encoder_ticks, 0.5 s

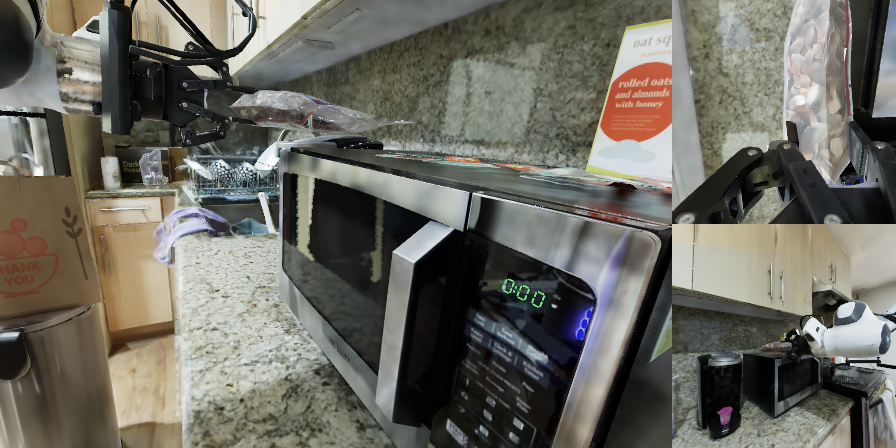R joints 11 -20 -5 -142 -135 143 52, 606 -3 350, 94 -33 -8, -8 2 -100, 38. Camera 319 -456 321, 71 65 -27, 69 -73 6
2172,1817,1991,438,512,3678,2643,38

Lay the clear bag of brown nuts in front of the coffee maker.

2205,1816,2067,436,658,3625,2552,0
